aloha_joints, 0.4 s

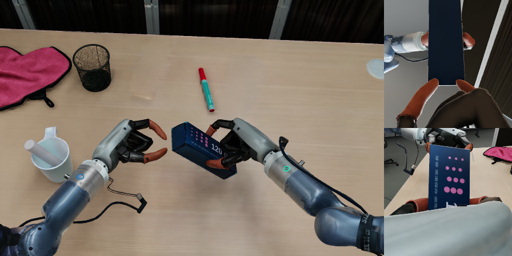R joints 31 -101 28 -77 -75 31 12, 409 -39 130, -13 95 -30, 99 11 -9, 52, tips -7 92 124, -17 135 144, -21 86 87, -36 86 75, -51 88 65. L joints -35 -103 -15 -83 65 53 -30, 402 53 161, 14 -98 16, 99 12 -9, 23, tips 24 92 113, 46 115 136, 40 78 83, 51 81 67, 66 79 55. Camera -1 -2 861, 54 0 -84, 4 -100 2
[-0.605, -1.801, -0.269, -1.450, 1.141, 0.920, -0.527, 0.22, 0.024, 0.092, 0.113, 0.046, 0.115, 0.136, 0.040, 0.078, 0.083, 0.051, 0.081, 0.067, 0.066, 0.079, 0.055, 0.544, -1.766, 0.494, -1.343, -1.318, 0.536, 0.214, 0.53, -0.007, 0.092, 0.124, -0.017, 0.135, 0.144, -0.021, 0.086, 0.087, -0.036, 0.086, 0.075, -0.051, 0.088, 0.065]

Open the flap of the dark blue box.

[-0.628, -1.820, -0.291, -1.476, 1.089, 0.925, -0.467, 0.19, 0.025, 0.092, 0.114, 0.046, 0.115, 0.136, 0.040, 0.078, 0.083, 0.051, 0.081, 0.067, 0.066, 0.079, 0.055, 0.544, -1.766, 0.494, -1.343, -1.318, 0.536, 0.214, 0.49, -0.007, 0.092, 0.124, -0.017, 0.135, 0.144, -0.021, 0.086, 0.087, -0.036, 0.086, 0.075, -0.051, 0.088, 0.065]
